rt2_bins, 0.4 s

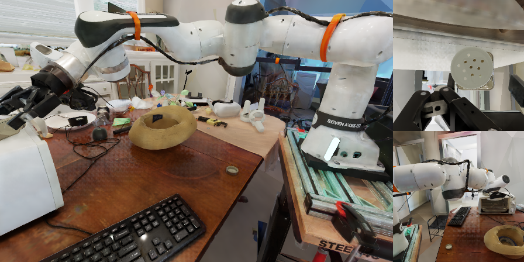R 771 417 236, 7 87 -49, -100 8 0, 69. Camera 264 665 421, 24 -88 -41, -95 -30 8

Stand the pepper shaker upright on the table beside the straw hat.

0 128 132 126 128 128 128 53
